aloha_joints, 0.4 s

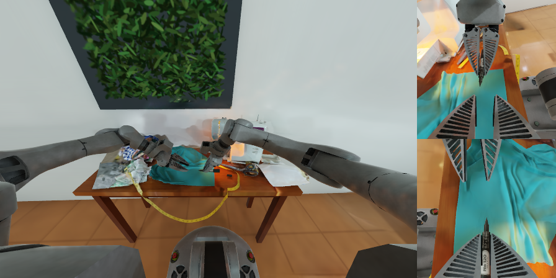R joints -12 -31 -66 -104 2 -61 60, 401 46 74, 18 39 -90, 98 -4 18, 14. L joints 14 72 69 -93 -35 -1 -60, 382 156 113, 12 -72 -69, -98 0 -18, 31. Base. Camera -119 27 593, 86 0 -50, 0 -100 0
[0.247, 1.256, 1.213, -1.628, -0.609, -0.020, -1.049, 0.26, -0.211, -0.538, -1.153, -1.818, 0.030, -1.072, 1.045, 0.12, 0.000, 0.000, 0.000]

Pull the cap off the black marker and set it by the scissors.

[0.285, 1.382, 1.202, -1.612, -0.649, -0.142, -1.061, 0.27, -0.228, -0.384, -1.195, -1.646, 0.018, -1.023, 0.991, 0.00, 0.000, 0.000, 0.001]
